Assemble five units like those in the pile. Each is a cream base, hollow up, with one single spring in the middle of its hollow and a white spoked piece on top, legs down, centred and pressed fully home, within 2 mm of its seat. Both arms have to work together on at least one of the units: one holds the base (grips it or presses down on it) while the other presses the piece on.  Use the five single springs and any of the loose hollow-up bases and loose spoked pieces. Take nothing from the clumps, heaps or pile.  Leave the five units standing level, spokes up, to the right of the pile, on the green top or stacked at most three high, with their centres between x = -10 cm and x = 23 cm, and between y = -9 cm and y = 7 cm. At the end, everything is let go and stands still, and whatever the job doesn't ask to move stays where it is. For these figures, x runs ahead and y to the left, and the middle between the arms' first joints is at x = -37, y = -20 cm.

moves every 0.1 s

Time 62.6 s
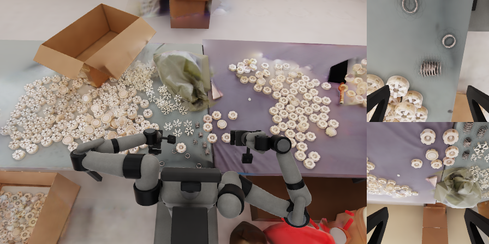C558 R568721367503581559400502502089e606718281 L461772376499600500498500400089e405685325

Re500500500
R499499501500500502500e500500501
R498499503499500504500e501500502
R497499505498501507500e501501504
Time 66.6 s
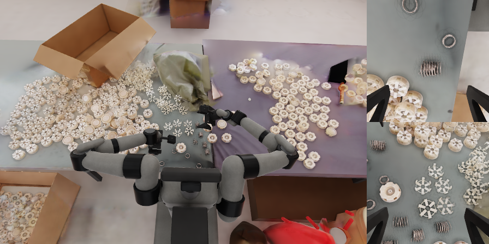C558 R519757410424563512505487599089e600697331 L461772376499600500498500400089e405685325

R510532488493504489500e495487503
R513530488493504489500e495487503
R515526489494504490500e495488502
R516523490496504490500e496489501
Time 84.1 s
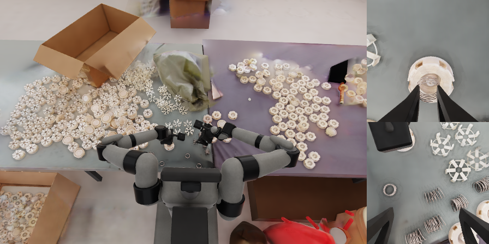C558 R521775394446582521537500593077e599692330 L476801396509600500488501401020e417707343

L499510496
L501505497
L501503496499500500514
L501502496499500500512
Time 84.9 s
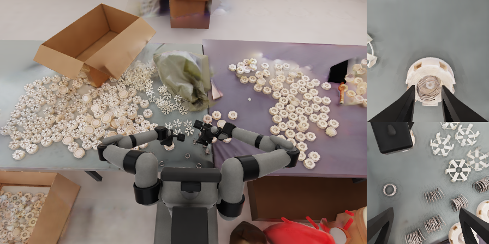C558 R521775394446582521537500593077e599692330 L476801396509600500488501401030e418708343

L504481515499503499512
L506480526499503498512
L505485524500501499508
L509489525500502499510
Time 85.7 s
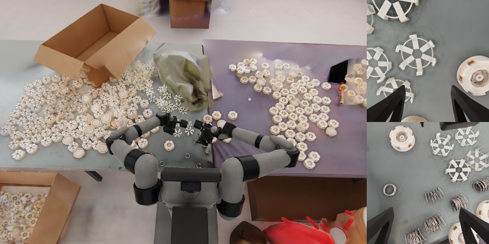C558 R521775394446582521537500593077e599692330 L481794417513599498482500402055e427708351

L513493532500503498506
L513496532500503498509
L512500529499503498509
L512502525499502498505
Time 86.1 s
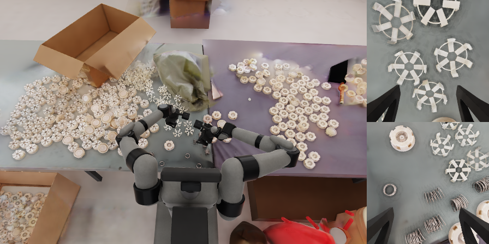C558 R521775394446582521537500593077e599692330 L485793430515599498479501402066e436710356

L509501514
L508506508498502499500
L505509508
L504509508499501499500
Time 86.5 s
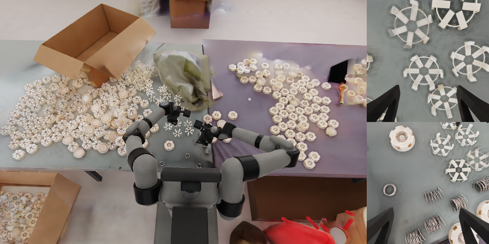C558 R521775394446582521537500593077e599692330 L487795435516599497477501403066e442712359

L505507505
L504505504499502499500
L502502502
L502503500
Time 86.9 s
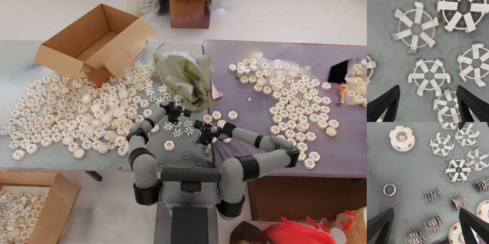C558 R521775394446582521537500593077e599692330 L489797437517598497475501403066e446713360

L501504499
L500506499
L500506499
L501505500
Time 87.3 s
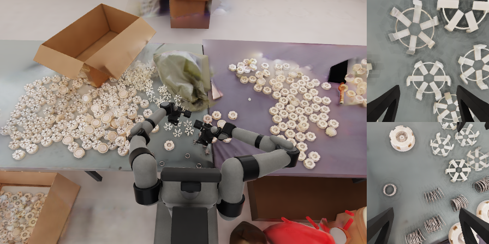C558 R521775394446582521537500593077e599692330 L489799436517598496475500403066e447714360

L501503500
hold
hold
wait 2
L499505500
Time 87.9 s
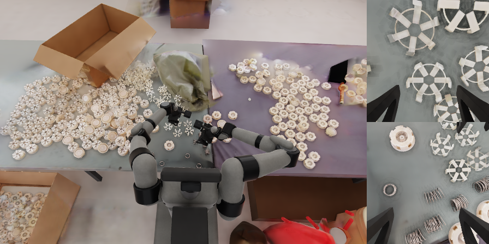C558 R521775394446582521537500593077e599692330 L489800437517598496475500403066e448715360

L498510500
L498513499
L500512499
L502510500
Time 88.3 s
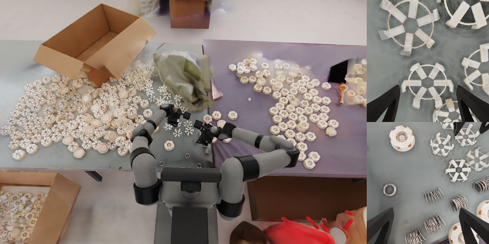C558 R521775394446582521537500593077e599692330 L488804436517598495475500403066e450717360

L502509500
L502507500
L501504500
R498497503498501505500 L501500501500499500488
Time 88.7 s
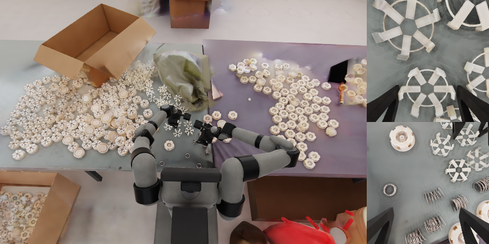C558 R521775394446581521536501593077e599692330 L488807436517598495475500403064e451718361

R496494505497501510500 L500499501500499500488
R497492509496503515500 L500498501501500500493
R500494509496504516500 L499498501500500500495
R500495507495504517500 L500498500500500500495
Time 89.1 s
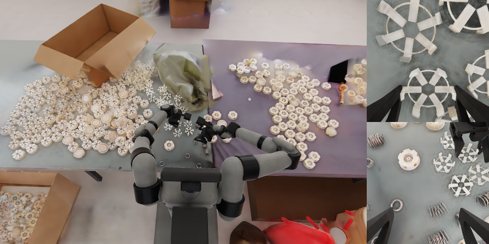C558 R518771396430569519537512592077e601694328 L489806436518598496475500403059e451718361

R498494507495503517500 L499500499500500501495
R499493508495504518500 L498493499500500500505
R499493508495504518500 L497485499
R497494507495503517500 L496478500500500499500
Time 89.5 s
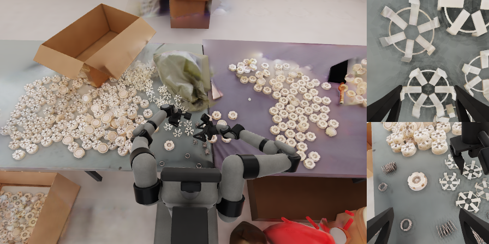C558 R516767398415550518535527590077e602698327 L489803436519598496476501403059e448717360

R495493508495503517500 L496476499500500497500
R495492508495503518500 L498478495501500491500
R495492507495503518500 L498481492501500486500
R496493507495503518500 L495483490502499483500
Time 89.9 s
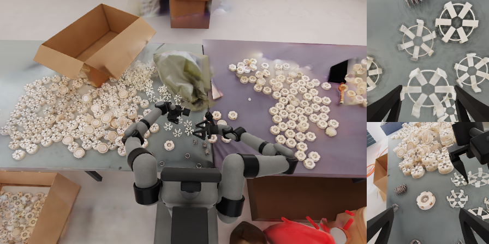C558 R514764401406529518529540587077e602704327 L491793435534594497475506403059e439714357

R496493507495503518500 L496485488501499482500
R495492508495503518500 L496484487501500483500
R495493507495503518500 L498482488502500483500
R495493508496504518500 L500482488502499482500
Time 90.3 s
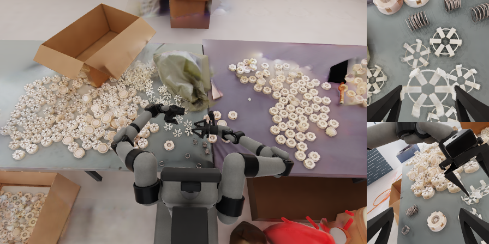C558 R511760403402505520520552583077e600712327 L491785431557582499478514403059e428716351

R495493508495504518500 L499484487502499482500
R495493507495503518500 L499486485502499482500
R495493507496503518500 L500485484502500482500
R495493507495503518500 L501484485501500482500
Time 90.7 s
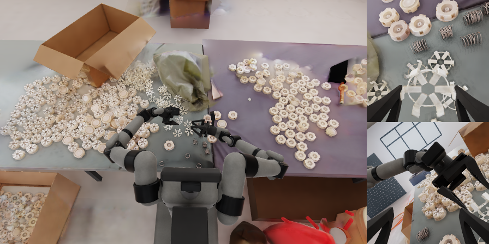C558 R509756405405482524509560579077e598720327 L492778425576565501483521404059e421718345

R494494507495503518500 L501484486501500482500
R495495506496503515500 L501484485502500482500
R496496506497502512500 L501484484502499482500
R497497505498502510500 L501484485502499482500
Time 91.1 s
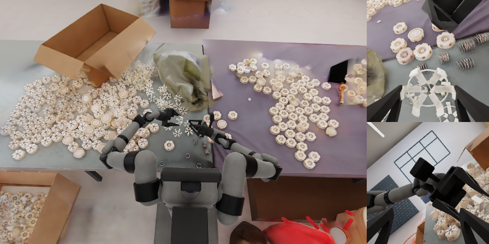C558 R506754406410465527498564576077e595727327 L493770420590543502489527404059e417722340

R498497506498502509500 L501484485502500482500
R496498504498502507500 L501484485502500482500
R496499504498502504500 L502484483501500482500
R496500503499501503500 L502484483501500482500
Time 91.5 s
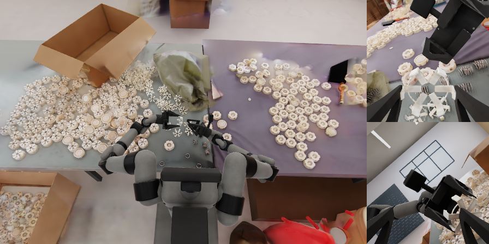C558 R504753407414458529494566575077e592730327 L494763415598518503498531405059e415727335

R495501503 L502484485501500482500
R497502503 L501491490501500489500
R498502503 L502492491501501491500
R499502502 L503489491502501490500
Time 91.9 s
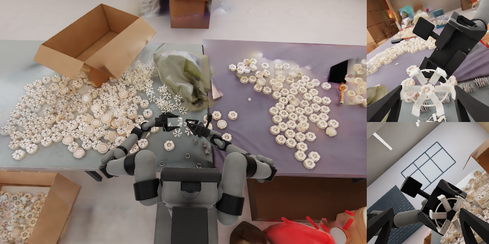C558 R503753407415457529492565575077e591732327 L494759411600502504504532405059e415731332

R498502501 L503489491501501491500
R498502501 L504492491500501492500
R499502502 L503494494501501495500
R500502502 L502496495501501496500
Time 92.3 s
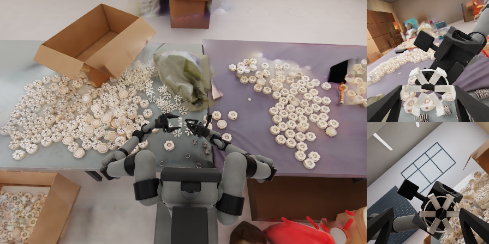C558 R502753407415456529492565575077e591732327 L494756409600493504507532405059e416733330

R500502502 L502495495501501496500
R500502502 L501494495501501495500
R500502502 L502493494501501494500
R501502502 L502494494501501494500
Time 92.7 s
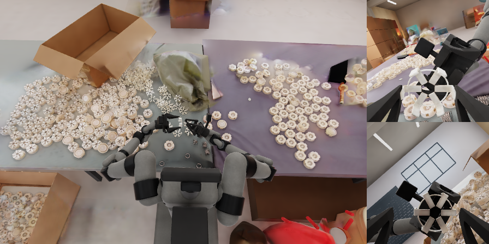C558 R502753407415456529492565575077e591732328 L495755408599486504509532406059e416734330

R501502501 L502495495501501496500
L501497497
L500497499
L500498499
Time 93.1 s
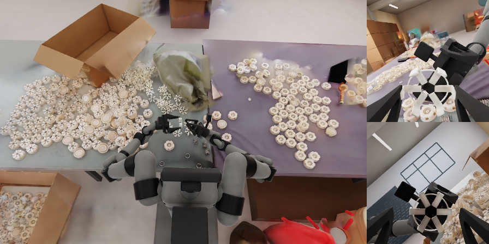C558 R502753407415457530493566575077e591732327 L495754407599484504509532406059e416735329

L500498499
hold
hold
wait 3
R492499502
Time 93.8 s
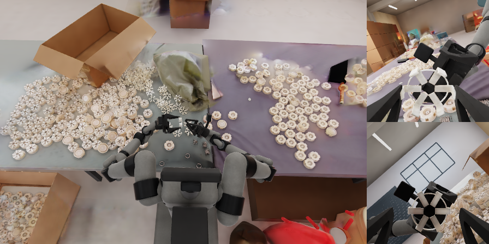C558 R502753407415457530493566575077e591732328 L495754407599484503509533406059e416735329

R484499504
R480497503
R481496500
R488499499
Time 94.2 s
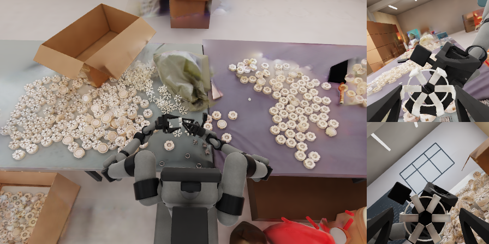C558 R496753408415457530493566575077e588735329 L495754407599484503509533406059e416735329

R494500499
R498500500499500500478
R500500499499500500478
R501499499499499501487
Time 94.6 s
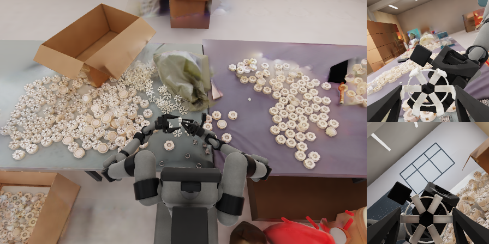C558 R495753408415457530493566575059e587735330 L495754407599484504509532406059e416735329

R501500499 L502499499
L502499499500501500514
L501499499500500500514
R501500500500500500506 L501500499500500500510
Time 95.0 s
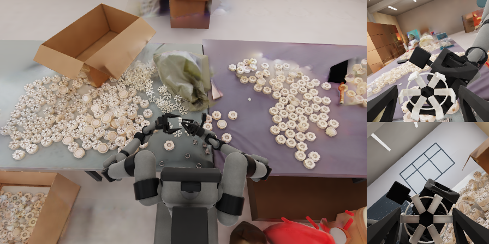C558 R495753408415457530493566575059e587735329 L495753406599483503508533406071e416735329

L499502500
L499502501
L499502500
L500502500
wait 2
L490502500
L480504500
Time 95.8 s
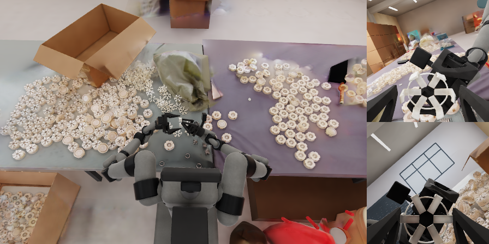C558 R495753409415457531493566575059e587735329 L494753406598483503508533406072e415734329

R503502499500499499500 L473507495497497505500
R507505499501499497500 L470510492494494510500
R502511496503498491500 L471515487491493513500
R495514495506496486500 L473520484490492514500
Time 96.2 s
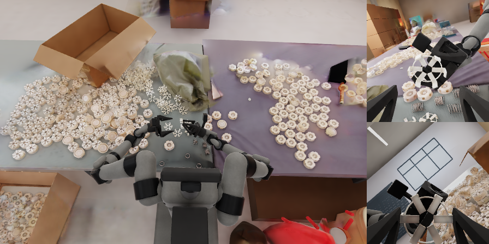C558 R496756407411463528497565576059e588733330 L483757404599496512512526404072e407725324

R489514494507495484500 L476523481490492515500
R490514496507495484500 L477524481490492515500
R487512495507495484500 L478524481489492515505
R486511495507495484500 L478522482489492514505
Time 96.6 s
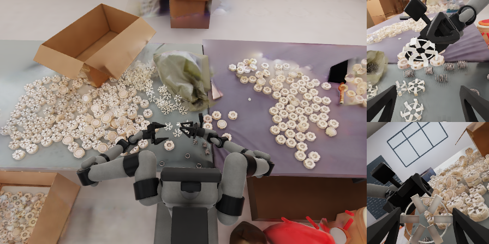C558 R492763405403482519505558581059e589729333 L475767396596518522520515403075e400712318

R486510495507495484500 L479521482490493514500
R487511496507495483500 L479520484491493515500
R488512496507496483500 L481517486492493513500
R488511495507496484500 L483515487493494511500
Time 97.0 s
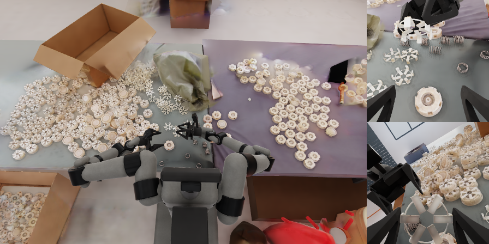C558 R489768403401502513512550586059e588724336 L468774391589536527527508404076e398701315

R487510494507495484500 L487512490495496509500
R485509493508494484500 L491509492496497507500
R485507494508494485500 L493506495497497505500
R485507494508495485500 L494505495498498504500
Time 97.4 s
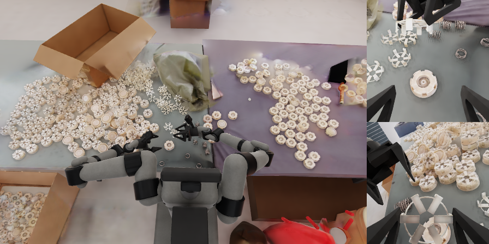C558 R484775401404526508518538591059e586719340 L463779387583547530532504405076e398696314

R486508494508495484500 L495504496498498504500
R485509494508494484500 L496504497498499504500
R485508495508494485500 L497503497498499503500
R487509496508494485500 L496503497499499503500
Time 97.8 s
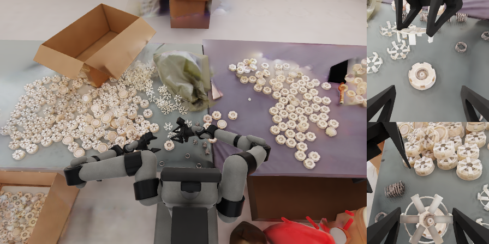C558 R480780398412547504518526595059e582715345 L462781386581551530533503406076e398695313

R489512496507495484500 L496503497499498503500
R489512497507495484500 L496503497498498503500
R489512498508495484500 L497503497498499503500
R489512498508495484500 L496503497498498504500
